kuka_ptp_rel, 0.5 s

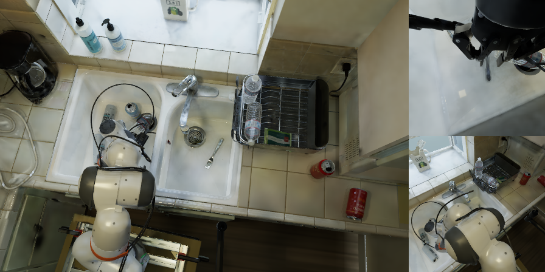R joints -19 31 30 -133 -48 153 -22, 470 136 -183, -1 -6 -100, 96 -29 1, 44. Camera 175 -305 1289, 29 6 -96, 21 -98 0

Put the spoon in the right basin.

PTP_REL {A1 0.09, A2 -0.06, A3 0.03, A4 0.03, A5 -0.18, A6 -0.18, A7 0.26}
GRIP(43.6)
